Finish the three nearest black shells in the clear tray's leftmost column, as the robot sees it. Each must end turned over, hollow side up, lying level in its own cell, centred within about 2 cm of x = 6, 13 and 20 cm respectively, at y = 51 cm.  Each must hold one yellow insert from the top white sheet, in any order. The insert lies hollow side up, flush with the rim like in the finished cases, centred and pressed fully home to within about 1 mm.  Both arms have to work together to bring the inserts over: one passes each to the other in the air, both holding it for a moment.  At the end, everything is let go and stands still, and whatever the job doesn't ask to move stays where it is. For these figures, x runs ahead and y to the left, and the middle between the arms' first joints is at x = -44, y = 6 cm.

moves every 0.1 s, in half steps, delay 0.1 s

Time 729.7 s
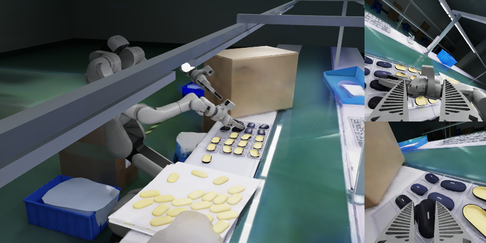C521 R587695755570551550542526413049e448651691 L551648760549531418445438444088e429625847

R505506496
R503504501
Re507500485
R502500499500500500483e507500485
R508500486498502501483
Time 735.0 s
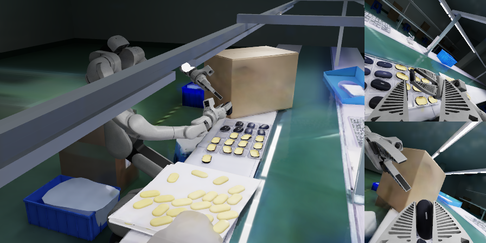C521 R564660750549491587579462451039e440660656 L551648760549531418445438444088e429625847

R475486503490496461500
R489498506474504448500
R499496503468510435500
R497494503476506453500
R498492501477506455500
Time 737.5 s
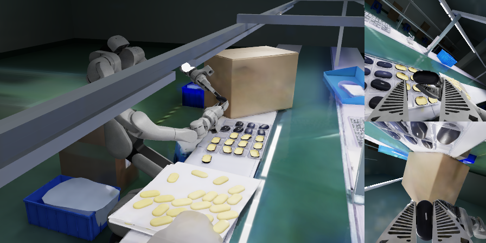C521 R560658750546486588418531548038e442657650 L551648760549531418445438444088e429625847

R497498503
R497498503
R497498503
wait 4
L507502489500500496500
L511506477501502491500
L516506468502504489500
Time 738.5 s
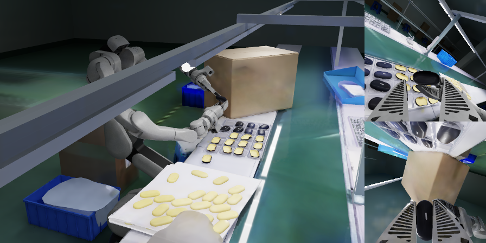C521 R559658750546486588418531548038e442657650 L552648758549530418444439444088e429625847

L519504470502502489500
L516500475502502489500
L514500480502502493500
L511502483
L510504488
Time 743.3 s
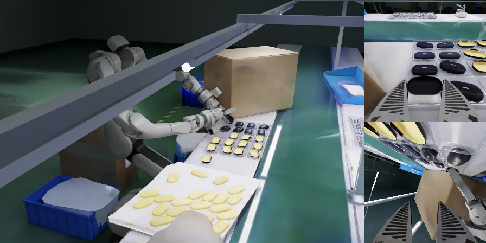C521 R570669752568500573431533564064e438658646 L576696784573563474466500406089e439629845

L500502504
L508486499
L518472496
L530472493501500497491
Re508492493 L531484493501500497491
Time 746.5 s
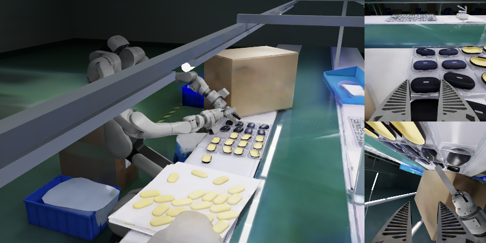C521 R570669752568500573431533564064e439657645 L588696781573563473466501406074e451631842

L500508496
L500508496
L501506497
L501506497
L501506497
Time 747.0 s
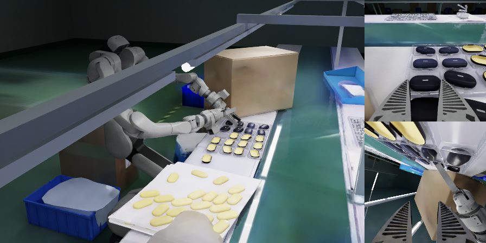C521 R570669752568500573431533564064e439657645 L588698781573563473466501406074e451631842

L500504496
L500502496
L501500497500500500490
L501500497500500500490
L501500497500500500492
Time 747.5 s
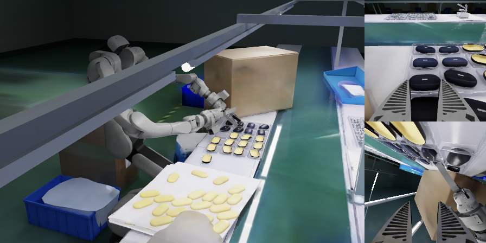C521 R570669752568500573431533564064e439657645 L588699781573563473465501406073e451631842

L501500497500500500493
L499500498500500500493
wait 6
L499494498
L499488498
L499476498
L499468496
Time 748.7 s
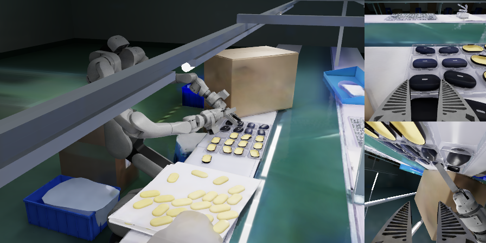C521 R570669752568500573431533565064e439657645 L588698780573563474466501406073e451631842

L496456489500504500490
L494446483499510498490
L485436471497520499490
L475438460498528501490
L471440457498534501490
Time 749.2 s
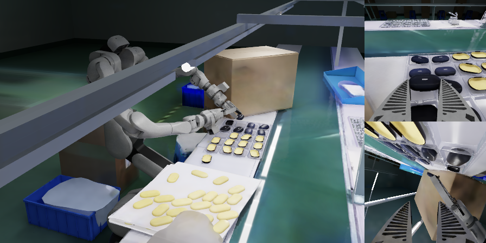C521 R570669752568500573431533565064e439657645 L586682775570561464454499411072e451624844

L471442455497536499490
L477450468499530498490
L483452470500526500490
L487458477502518499490
L493464486501512497490
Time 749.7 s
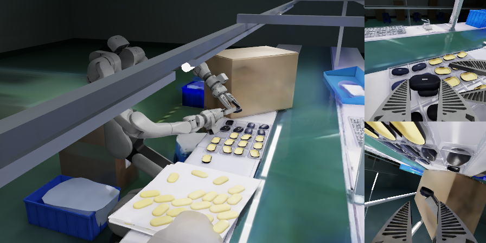C521 R570669752568500573431533565064e439657645 L580670765559560446434497425072e453615847

L495484493
hold
L501500504
L501500504
L501500504
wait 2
L491500493497498499490
L481498484497498497490
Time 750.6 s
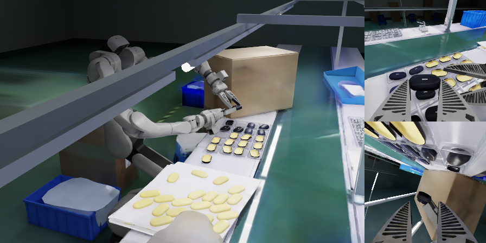C521 R570669752568500573431533565064e439657645 L579666763558559444431499427072e452614847

L468498471494500496490
L462498465492502496490
L467498468
L473496472
L479496478
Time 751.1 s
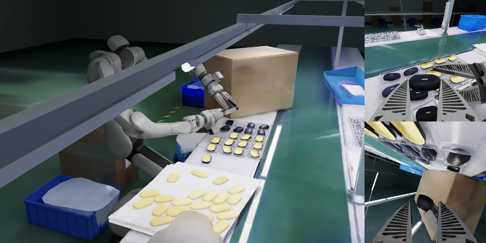C521 R570669752568500573431533565064e439657645 L572666757560556442431498427072e447618847

L483500483
L491500488
L493500492
R500500500500500500471 L495500493
R500500500500500500471 L496500495
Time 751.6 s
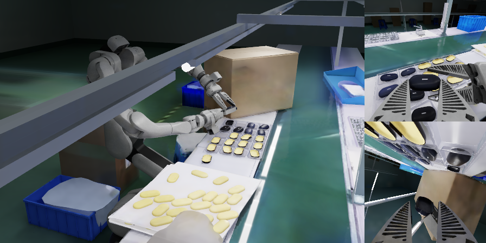C521 R570669752568500573431533565056e439657645 L570666755560556442431498427072e446619847

R500500500500500500489 L496500495
R499500498500500500491 L496500495
R499500498500500500491 L496500495
R500500500500500500491 L496500495
L497500497
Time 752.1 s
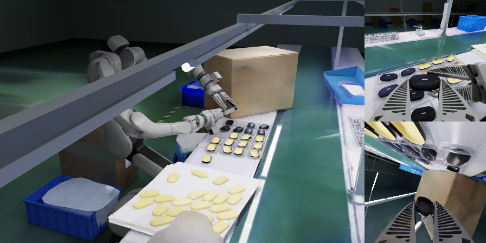C521 R569669752568500573431533564045e439657645 L570666755560556442431498427072e446619847

L497500497
L497500497500500500519
L495500498500500500519
L491492505502500499512
L491484516
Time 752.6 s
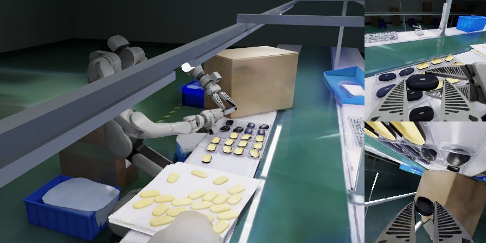C521 R569669752568500573431533564045e439657645 L569665755559556442431498428088e446619847

R500500500514500514490 L487484516507500502500
R500500500524500525490 L486488514510500503500
R497506503522498526490 L490488514511500500500
R495508504518498521490 L494488513508498499500
R495506504509500512490 L498494507
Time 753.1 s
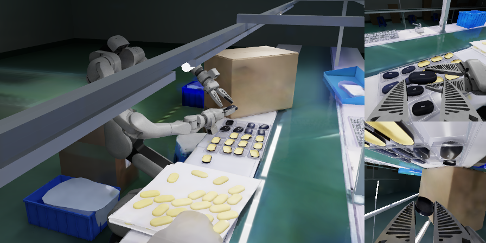C521 R570668752568499573428513568045e438658646 L565662757558560445431501428089e445617848

R495506504515500518490 L500494506504500500500
R498504501526500529490 L501490508e502478506
R495508504527498533490 L502488510504500499500
R492508507526498531490 L499494509504498500500
R492506507526498529490 L499492509
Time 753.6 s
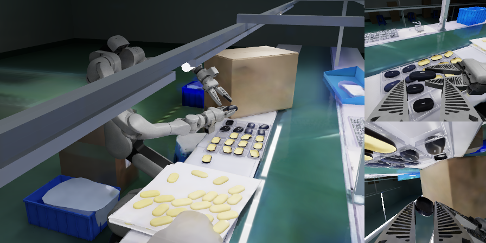C521 R571668751569500572429481568045e437660648 L564660759557562447431502428089e445613849

R492506507519498523490 L501492508504500499500
R493506505540498545490 L502494506e500478504
R495504504567498571490 L504498505e498478505
R489510510574498579490 L503502503
R486514514572496580490 L506498504
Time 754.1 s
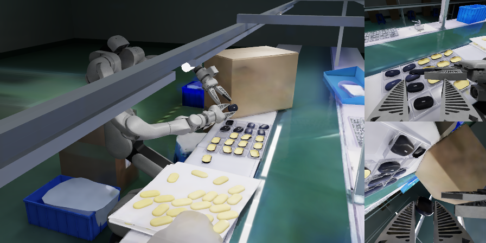C521 R571667751569499573453424545045e435662653 L563660759557563447430503428089e445611849

R487514511573496582490 L508496504
R489512510573498582490 L506496504
R490512512572498580490 L505498502
R488510513574498579490 L503498503e499484503
R489508510575498581490 Le499484503
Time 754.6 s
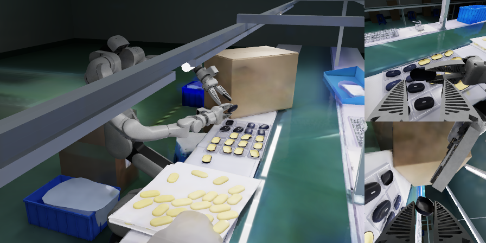C521 R571668750568501573515402486045e433665663 L564659759558563448431504428089e445610850

R490510512575498581490 L497506497
R495510508567500573490
R495512508560500565490
R496508506543500548490
R496506506529500532490
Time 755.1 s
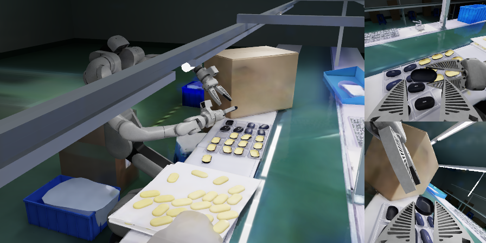C521 R570668751567500574566454440045e429667676 L564660759557563448431503428089e445609850

R499504503514500516490
R498506501504500505490
hold
R499504498
hold
R499504498
hold
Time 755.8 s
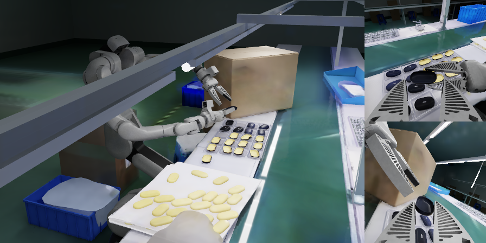C521 R570669752567500574570467437045e427667679 L564659759557563448431503428089e446609850

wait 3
L509508495
L517516489501498497500
L524520483
L525516480
L524512483
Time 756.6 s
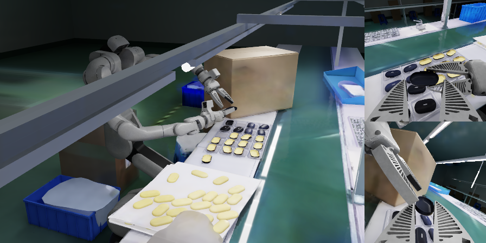C521 R570669752567500574570467437045e427667679 L567663757558563449431504427089e448608849

L519510487
L516508490
R499496503 L512506491
L510506492
L506504493
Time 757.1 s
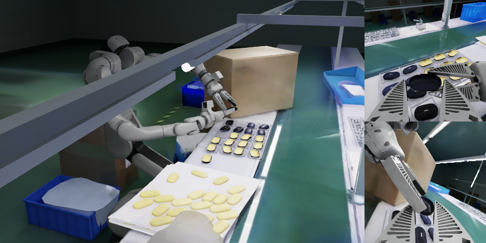C521 R570669751567500574570467436045e427667679 L571666754559563449431505427089e453607848

L507504495e505512496
L506504493e505514496
L510502498
L509504501
L507504502501498497484
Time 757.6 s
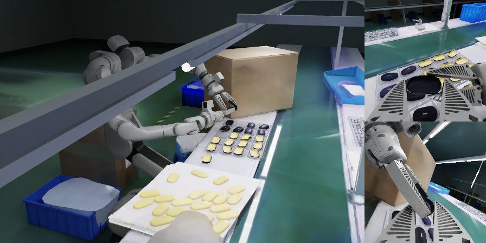C521 R570669752567500574570467436045e427667679 L572668753558563448431504427089e455608847

L504500500501498497484
L503500501501500497491
L503500501502500499491
L503500501502500499491
hold
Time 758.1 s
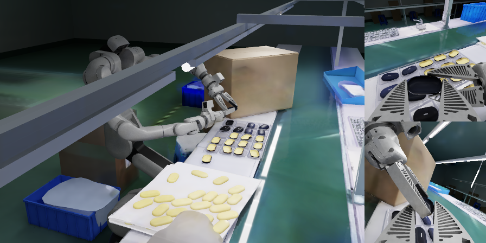C521 R570669751568500574570467436045e427667679 L573668753559562449432505427082e455608847

hold
hold
R498500501500500500524
R498500501500500500524
R500502500500500500515 L510498509
R500504500 L515498518
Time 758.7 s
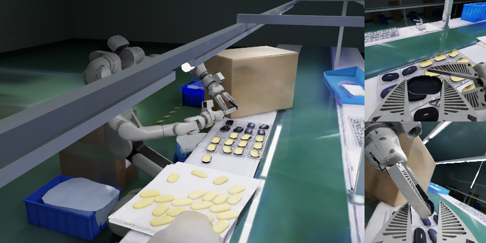C521 R570669752567500574570467436067e427667679 L573667753559562449432505427082e455608847

L526496529
L535492536e504506499
L543496546499496498490e506510498
L544500550500490500490
L542512551498484501490
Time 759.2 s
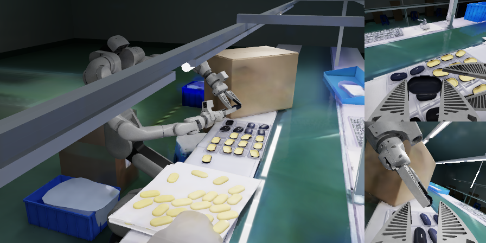C521 R570669752567500574570467436067e427667679 L582668763560563451434505425082e457608847

L540518549498480501490
L530532542497478503490
L527538539497476503490
L523544532496476501490e500544494
L519548527496476501490e497550492
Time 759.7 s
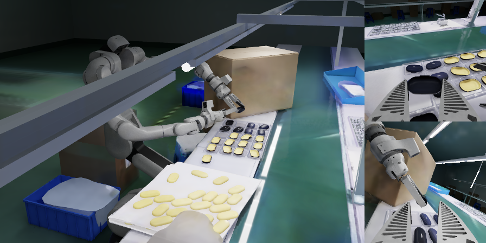C521 R570669752567500574570467436067e427667679 L589677775568564463450503413082e457613846

L513550519496478501490
L509552512496480501490
L504548505496486500490
L501544502497490499490
L502538506499494498490
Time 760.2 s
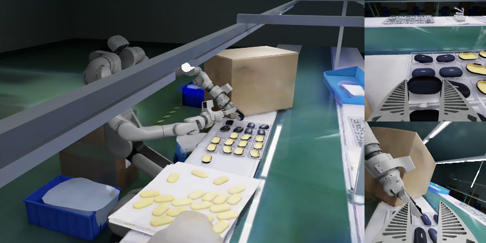C521 R570669752567500574570467436067e427667679 L591690778572564473464501407082e457622844

L501532504
L501524502
L498520501
L498510501500500500514
L500506500500500500509
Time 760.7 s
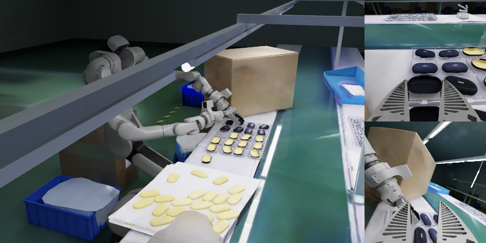C521 R570669752567500574570467436067e427667679 L591696779573564474465501406083e457625843

L500504500500500500505
hold
L506488500
L514478497
L526474490
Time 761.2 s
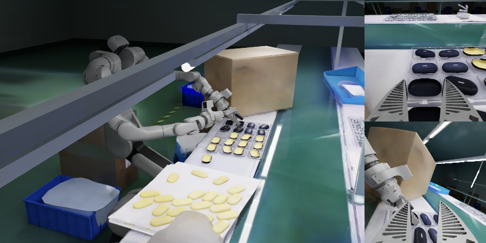C521 R570669752567500574570467436067e427667679 L592695779573563474465501406091e458624842

L534476488
L531478491
L528486494499498498491
L523496492500498500491
L523496492
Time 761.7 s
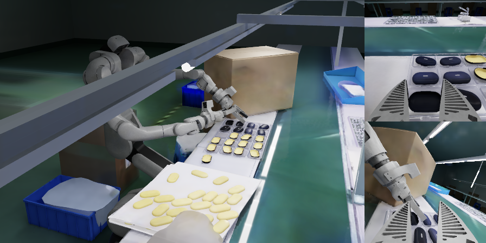C521 R570669752567500574570467436067e427667679 L599693777573563475466501406081e464623841

L521494494
L511496496
L507496495500500500493
L507500495500500500493
L508502497
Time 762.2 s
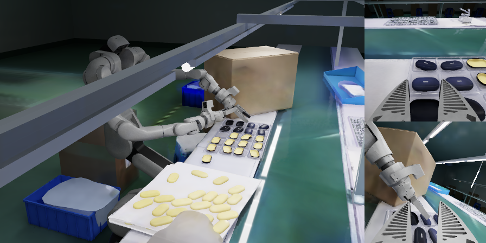C521 R570669752567500574570467436067e427667679 L602691776573563475467501406076e467623839

L509500497
L509498497
L510496498
L504500500
hold
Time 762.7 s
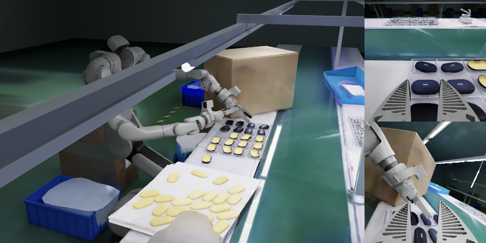C521 R570669752567500574570467436067e427667679 L604691775574563475467501406074e469624838

hold
hold
L502512499
L503522497
L505520496
L505514496
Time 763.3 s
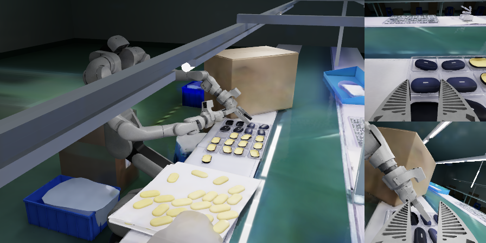C521 R570669752567500574570467436067e427667679 L605695775573564475466501406074e469624838

L503512497497502499500
L503506497
L502508499
L500510500
L502508499
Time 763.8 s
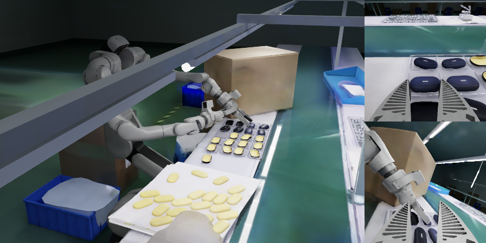C521 R570669752567500574570467436067e427667679 L605697774573563474466501406074e469625837

L501506497
L501506497
L501506497
L501504497
hold
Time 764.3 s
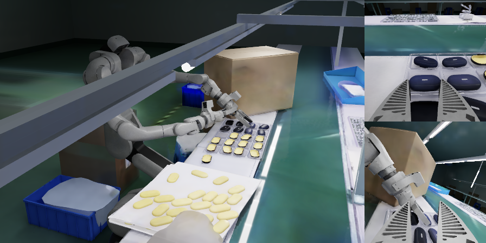C521 R570669752567500574570467436067e427667679 L605699774573563474466501406074e469626837

L499502498498500501490
L499502498498500501490
L499502498500500500492
L499502498500500500492
L497502499500500500492
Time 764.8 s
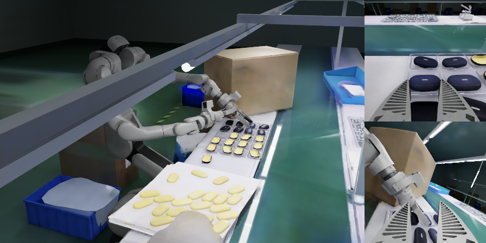C521 R570669752567500574570467436067e427667679 L605699774573563474466501406073e469626837

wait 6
L500494500
L500488500
L497478499
L497468499
L490458495
L480452492500504500490
L465448485497514499490
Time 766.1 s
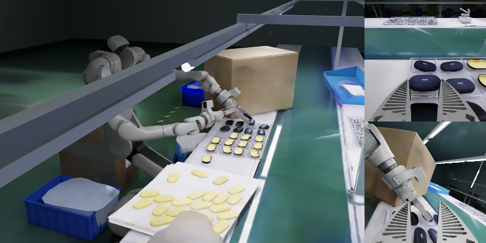C521 R570669752567500574570467436067e427667679 L604692774573562473466500406073e468624839

L453448481497522499490
L440458477497526499490
L435462475497530499490
L434466477497530499490
L437466479497528497490
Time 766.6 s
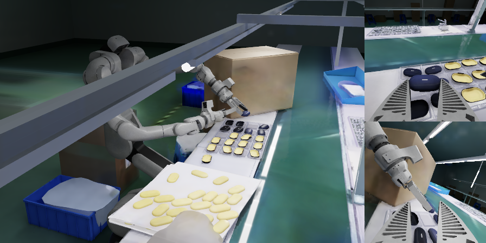C521 R570669752567500574570467436067e427667679 L590675768567558454444498417073e458616845

L446470480497522499490
L453470481497518499490
L464472488499514498490
L471478491498510501490
L485488495
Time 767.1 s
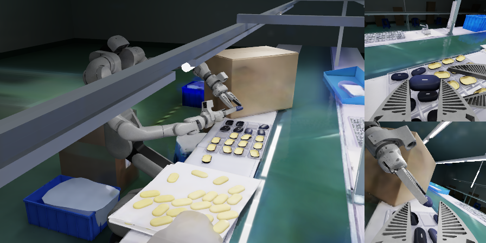C521 R570669752567500574570467436067e427667679 L579667764560556443432497427073e451613847

L496496500
hold
hold
L502496499
L502496499
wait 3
L492496490
L480496482
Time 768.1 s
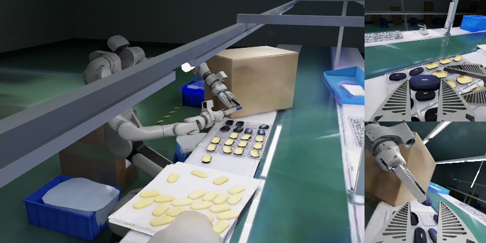C521 R570669752567500574570467436067e427667679 L578666763559556442432497427073e450613848

L470496471
L463498464
L467500469
L473502474
L480502480
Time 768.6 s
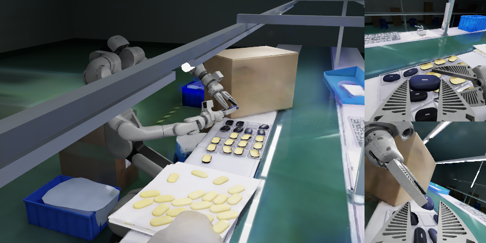C521 R570669752567500574570467436067e427667679 L572665756560556443432498427073e448616848

L484502485
L490502491
L494502496
R500500500500500500469 L495502498
R500500500500500500469 L495502498
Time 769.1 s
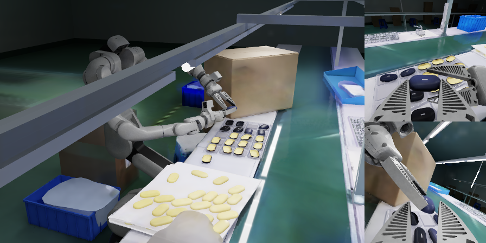C521 R570669752567500574570467436058e427667679 L570665754560556443432498427073e447616848

R500500500500500500487 L497504497
R498500501500498500491 L497502497
R498500501500498500491 L497502497
R500500500500500500491
hold
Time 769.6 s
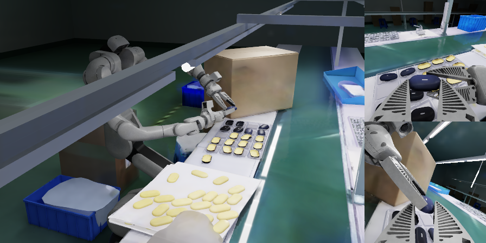C521 R570669752567500574570467436046e427667679 L570665755560556443432498427073e447616848

hold
L499498498498500501518
L497498499498500501518
L494492507502500499513
L488484513
R500500500486500486490 L482486515507498502500
